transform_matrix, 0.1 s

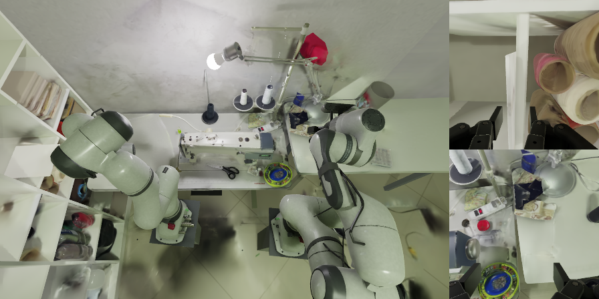R 344 -357 385, 45 1 -89, 1 -100 0, 88. L 164 855 244, -20 98 -2, -1 -2 -100, 37. Camera -197 32 1186, 46 3 -89, 9 -100 1
right matrix: 0.895 0.007 0.446 0.344 0.006 -1.000 0.005 -0.357 0.446 -0.002 -0.895 0.385; gripper: 0.088
left matrix: 0.979 -0.005 -0.204 0.164 0.204 -0.022 0.979 0.855 -0.009 -1.000 -0.020 0.244; gripper: 0.037

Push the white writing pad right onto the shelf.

left matrix: 0.981 0.004 -0.196 0.161 0.196 -0.027 0.980 0.855 -0.002 -1.000 -0.028 0.240
